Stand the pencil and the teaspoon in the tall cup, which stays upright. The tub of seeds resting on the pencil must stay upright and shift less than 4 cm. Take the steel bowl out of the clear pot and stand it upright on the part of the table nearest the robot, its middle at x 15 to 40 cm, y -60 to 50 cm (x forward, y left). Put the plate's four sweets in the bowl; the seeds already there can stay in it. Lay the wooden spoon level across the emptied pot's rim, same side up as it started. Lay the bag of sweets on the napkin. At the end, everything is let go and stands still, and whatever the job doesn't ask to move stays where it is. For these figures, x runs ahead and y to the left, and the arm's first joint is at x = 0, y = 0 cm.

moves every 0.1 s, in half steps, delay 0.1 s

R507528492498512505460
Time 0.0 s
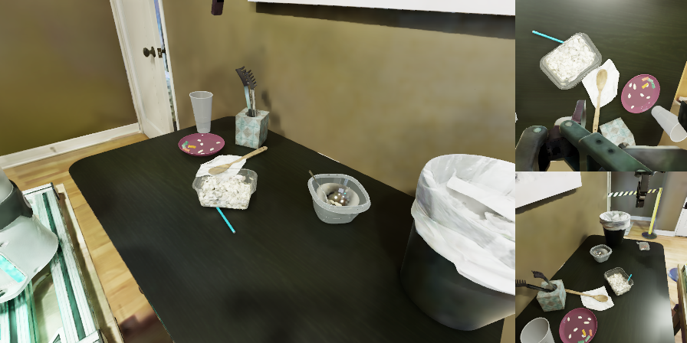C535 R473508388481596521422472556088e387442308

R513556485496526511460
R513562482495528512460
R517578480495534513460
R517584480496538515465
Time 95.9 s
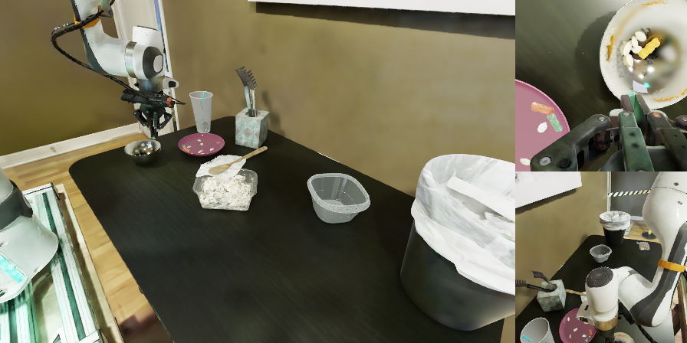C535 R409612460492600501400492496009e419467376

R475540450503486483492
R488538468504492489492
R500534482503494492492
R502534490502496495492
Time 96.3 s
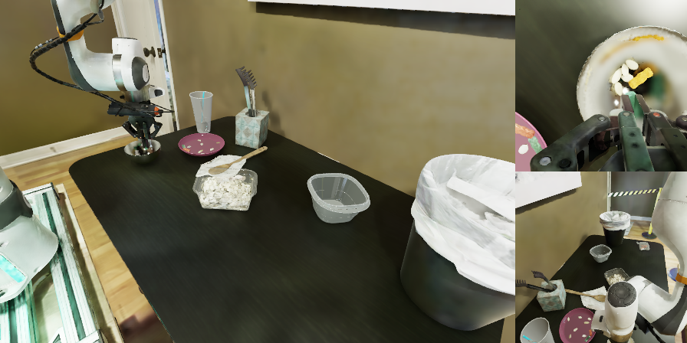C535 R404619454498600502400498491009e414467378

R499532494503496496492
R496528497503496496492
R495524498503494496492
R496520500501494497492
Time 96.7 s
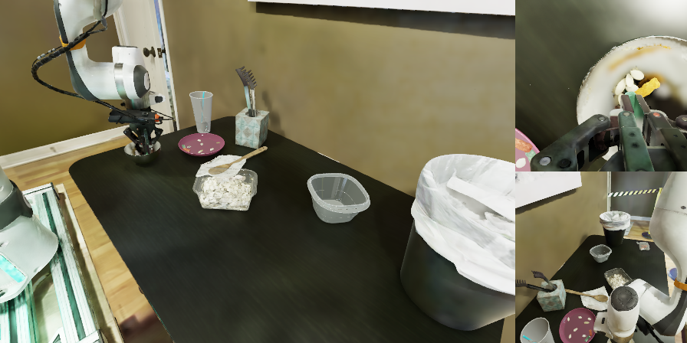C535 R404624452499600502400500491009e413469380

R496512496
R496506493496496497492
R498502492496496497492
R497498495496496497514
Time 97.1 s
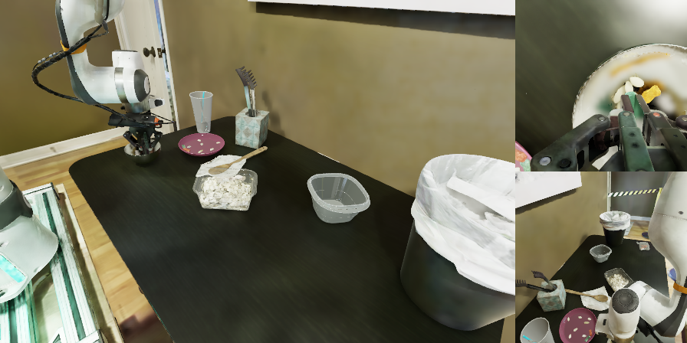C535 R404626451499600502400499491009e413471382

R497498495496494497510
R497498495496494497509
R497498495496494497500
R497498495496494497500
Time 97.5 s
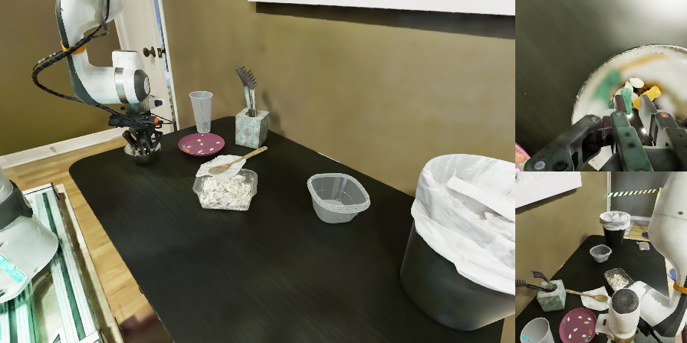C535 R404627451499600502400499491019e413471382

R498498496496494497500
R498498496
R497496499
R498496501
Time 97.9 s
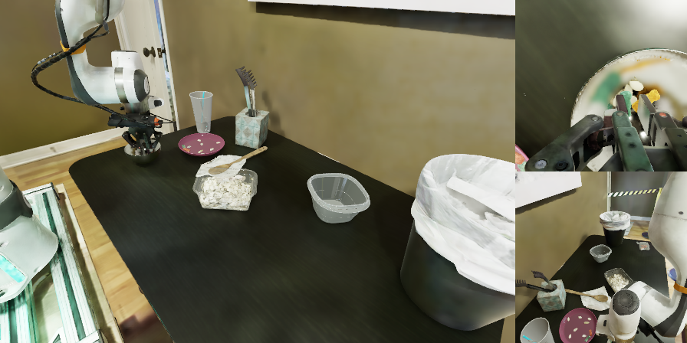C535 R404627450500600501401500489018e413471382

hold
hold
hold
hold
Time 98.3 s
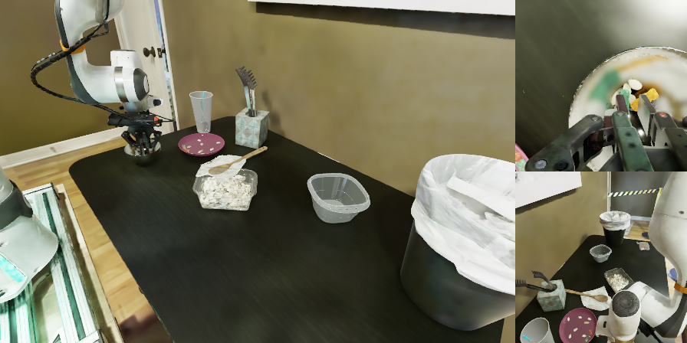C535 R403627450500600500401500488018e413471382

hold
R502454499500498504500
R502410499500496509500
R529388517500488518500
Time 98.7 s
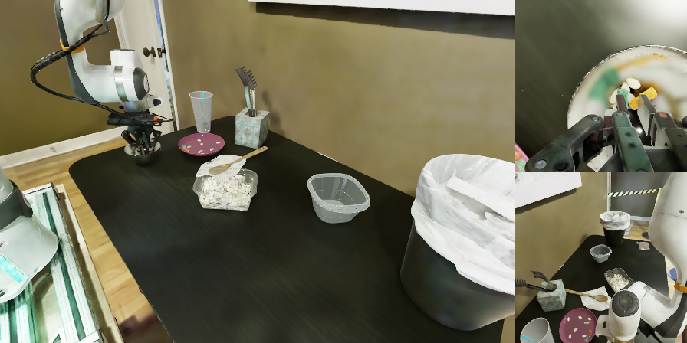C535 R403625451499600500401499489018e414470380

R554382533502482526500
R574410541500480527500
R579444550500480527500
R567474554500482527500
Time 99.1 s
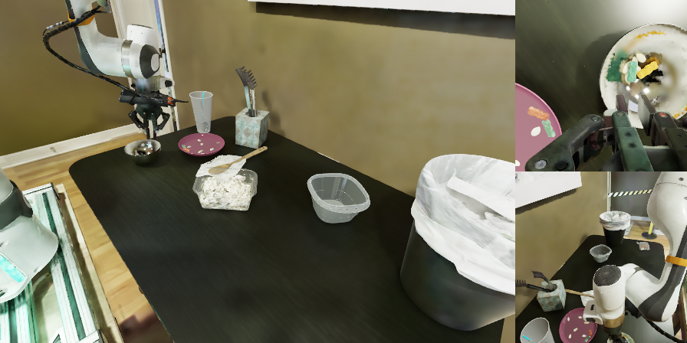C535 R409610455492600499402492484018e421464372

R552502564501482529500
R544524572502482530500
R544538576504482531500
R545552578504482531500
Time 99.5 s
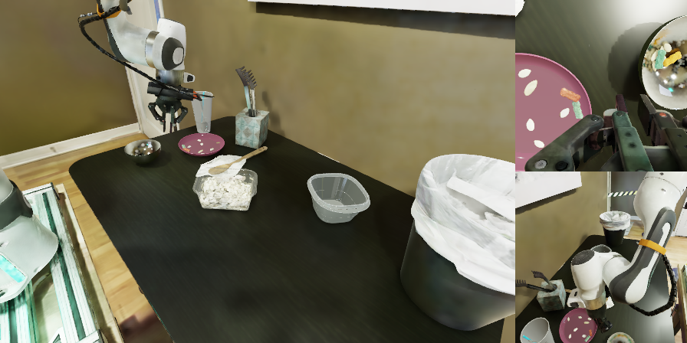C535 R423606463482598497405482476018e430469372

R547562577504484531500
R542564575506484530500
R527554563506488526500
R511556553505488524500
